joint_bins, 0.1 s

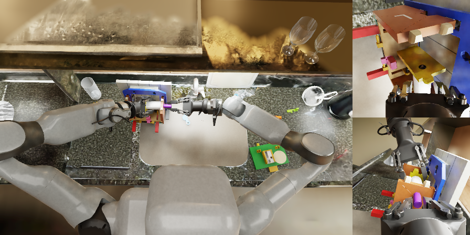R joints 22 34 -80 96 60 22 -33, 471 29 184, 9 96 -25, 96 -2 27, 25. L joints 102 49 -51 -119 123 -3 -8, 474 90 182, 42 -51 -75, 87 -3 50, 47. Camera 50 -5 1217, 33 -1 -94, 1 -100 1

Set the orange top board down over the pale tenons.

130 124 128 129 129 127 125 68 121 124 131 125 128 128 124 130
